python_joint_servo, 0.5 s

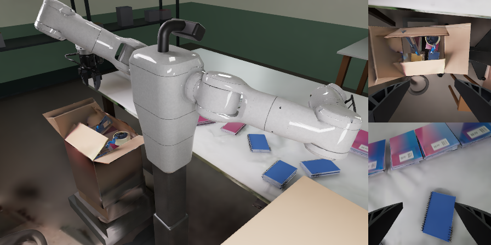R joints -17 -15 4 -100 128 28 -45, 509 -357 149, 55 -3 -84, -28 -95 -15, 89. L joints 35 62 -3 -108 -48 44 -60, -21 587 230, -2 0 -100, 10 -100 0, 90. Camera -534 -645 779, 58 63 -52, 74 -68 0
right.servo_j([-0.296, -0.270, 0.071, -1.739, 2.240, 0.490, -0.788])
right.gripper.move(0.089)
left.servo_j([0.609, 1.077, -0.058, -1.881, -0.833, 0.760, -1.052])
left.gripper.move(0.090)

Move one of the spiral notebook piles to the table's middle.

right.servo_j([-0.295, -0.512, -0.016, -1.471, 2.558, 0.472, -1.115])
